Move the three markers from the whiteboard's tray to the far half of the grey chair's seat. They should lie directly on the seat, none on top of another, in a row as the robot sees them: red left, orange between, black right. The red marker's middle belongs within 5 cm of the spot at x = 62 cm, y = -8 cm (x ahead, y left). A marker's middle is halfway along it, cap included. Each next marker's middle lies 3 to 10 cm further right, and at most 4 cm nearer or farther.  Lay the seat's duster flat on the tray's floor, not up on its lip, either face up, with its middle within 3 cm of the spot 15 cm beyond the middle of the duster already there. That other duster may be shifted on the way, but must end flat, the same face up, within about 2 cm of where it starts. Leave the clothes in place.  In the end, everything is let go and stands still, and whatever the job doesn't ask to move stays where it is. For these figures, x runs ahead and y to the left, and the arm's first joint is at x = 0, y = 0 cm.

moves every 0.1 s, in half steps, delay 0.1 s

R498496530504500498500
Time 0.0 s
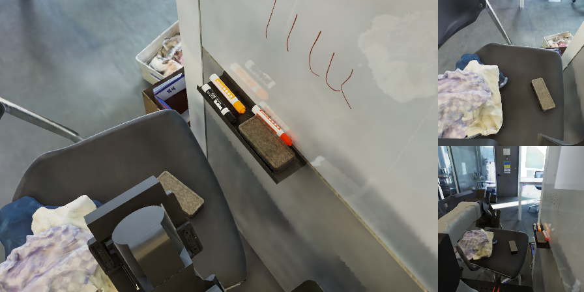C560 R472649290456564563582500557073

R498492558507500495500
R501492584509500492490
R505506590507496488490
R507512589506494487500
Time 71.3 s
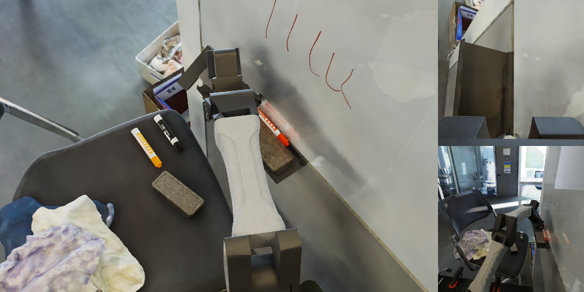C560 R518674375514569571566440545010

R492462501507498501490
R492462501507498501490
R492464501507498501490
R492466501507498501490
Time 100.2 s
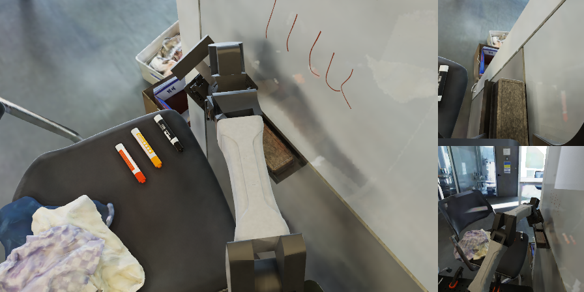C560 R506668377487563577575455549060

R475376427508492515500
R478404427503494515500
R483430423497494519500
R486454420492496519500
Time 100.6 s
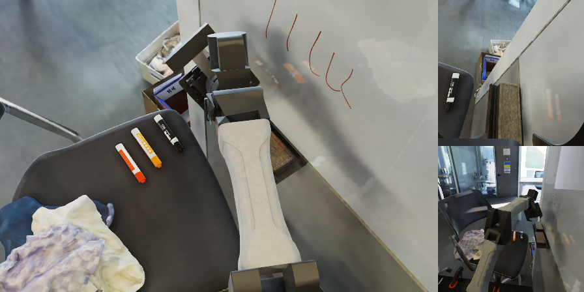C560 R504655369482560578576458550060

R487466419489496519500
R491462430493498518500
R497456448500498513500
R499454455501500511500
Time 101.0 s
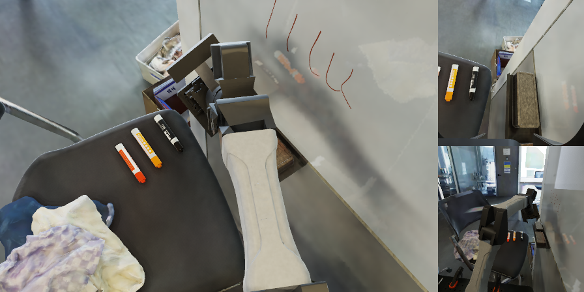C560 R502655358476566571579470554060

R499456457502500510500
R498460459501500508500
R498460462502500507500
R498460465502498507500
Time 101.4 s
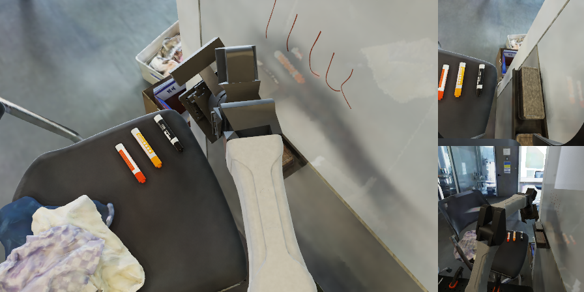C560 R502655354475568569580474554060

R499460463504498508500
R501458464505500507500
R500458466505500507500
R499458473506500505500
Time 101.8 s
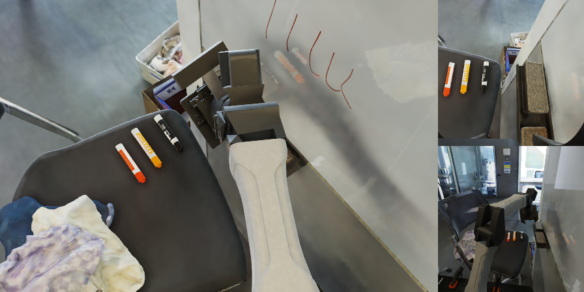C560 R503655351473569567581478555060

R498460477507498504500
R498464480506498502500
R500464482506498502500
R498462483507498501500
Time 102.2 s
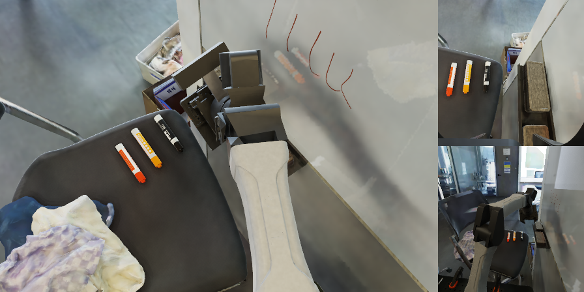C560 R502654350473569567581479555060

R499460486509500502500
R500464487507500501500
R499476492
R498494496
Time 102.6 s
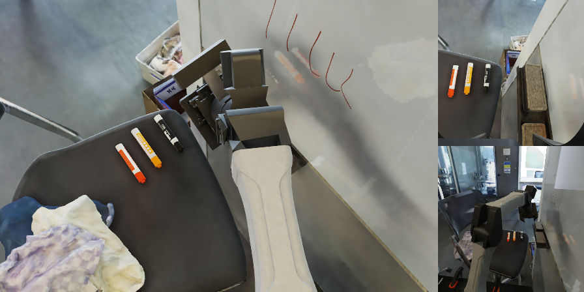C560 R502649349472566570581477554060

R498506499
R498508499
R499506502
R499506502
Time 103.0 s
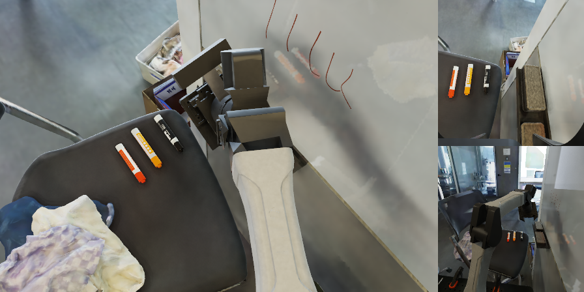C560 R503649348472567569581477554060

R499504502
R499504502
R499504502
R499504502
R499504502
R499504502
R499504502
hold
R500504503
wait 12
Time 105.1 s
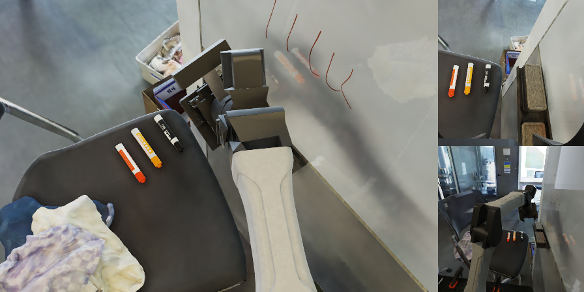C560 R503650348472567569581477554060

hold
hold
hold
hold
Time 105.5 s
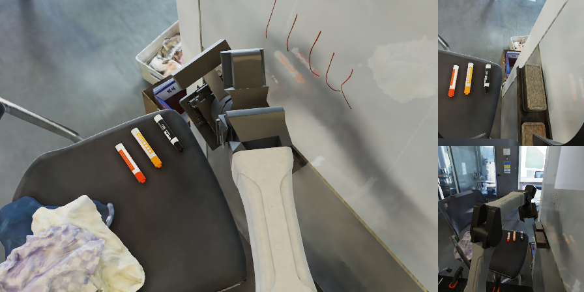C560 R503650348472567569581477554060

done
